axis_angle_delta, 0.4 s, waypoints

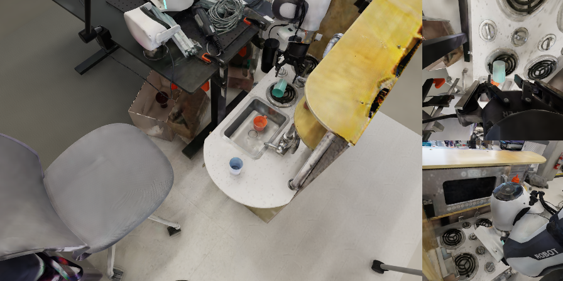R 545 59 89, 8 -27 -96, 97 23 2, 68. Camera 802 -668 934, -30 34 -89, 74 67 0

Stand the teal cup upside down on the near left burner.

position: -0.6 -0.3 -4.8; rotation: -0.05 0.30 0.95 3.2; gripper: 6.8
